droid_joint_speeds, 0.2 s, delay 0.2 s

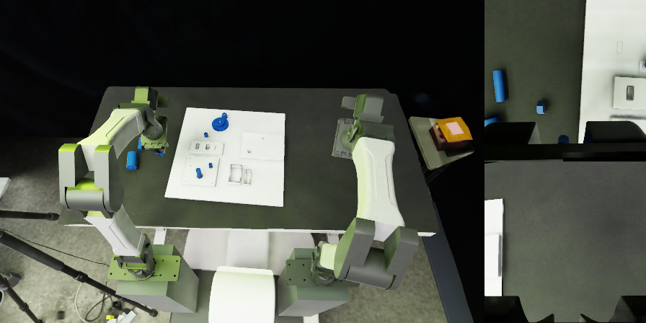R joints -11 73 65 -48 -1 -1, 290 -305 168, 56 -10 -83, -18 -98 0, 29. L joints -1 98 70 -41 -1 -1, 352 249 75, 38 1 -93, 1 -100 -1, 10. Camera -172 -42 878, 52 3 -85, 3 -100 -1

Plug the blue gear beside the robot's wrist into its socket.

[0.00, 0.00, 0.00, 0.00, 0.00, 0.00, 0.61, -0.25, 0.22, 0.29, -0.15, -0.12, -0.16, 1.00]
